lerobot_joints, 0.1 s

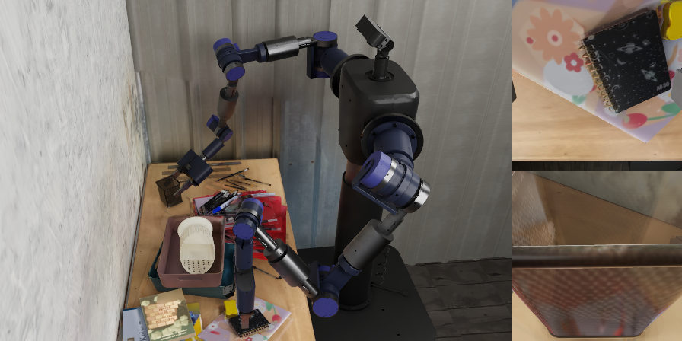R joints -3 90 67 84 -24 -66 27, 643 -258 60, 75 42 -51, 49 -87 1, 76. L joints 58 83 -92 -109 -12 140 -19, 418 464 142, 2 -2 -100, 0 -100 2, 90. Camera 492 1497 1333, -9 -82 -56, -99 10 0
{"right_j1.pos": -3.1, "right_j2.pos": 90.5, "right_j3.pos": 66.8, "right_j4.pos": 84.4, "right_j5.pos": -24.1, "right_j6.pos": -65.6, "right_j7.pos": 26.7, "right_grip.pos": 85, "left_j1.pos": 57.8, "left_j2.pos": 83.0, "left_j3.pos": -92.4, "left_j4.pos": -108.9, "left_j5.pos": -12.1, "left_j6.pos": 139.5, "left_j7.pos": -19.3, "left_grip.pos": 100}

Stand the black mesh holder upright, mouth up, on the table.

{"right_j1.pos": -4.0, "right_j2.pos": 90.5, "right_j3.pos": 66.8, "right_j4.pos": 83.7, "right_j5.pos": -23.7, "right_j6.pos": -65.6, "right_j7.pos": 26.4, "right_grip.pos": 71, "left_j1.pos": 58.2, "left_j2.pos": 83.0, "left_j3.pos": -92.5, "left_j4.pos": -109.1, "left_j5.pos": -12.1, "left_j6.pos": 139.4, "left_j7.pos": -19.2, "left_grip.pos": 100}
